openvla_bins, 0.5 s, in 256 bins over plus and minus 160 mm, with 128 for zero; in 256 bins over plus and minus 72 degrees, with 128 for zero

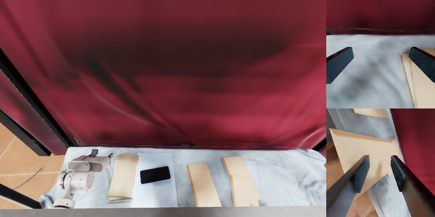R 396 477 663, -14 -29 95, 34 -91 -23, 34. L -340 262 870, 4 1 100, 100 2 -4, 94. Base. Camera 865, -1 -71 -70

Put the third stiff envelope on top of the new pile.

125 145 112 144 133 111 95 128 128 128 128 128 128 255 128 128 128
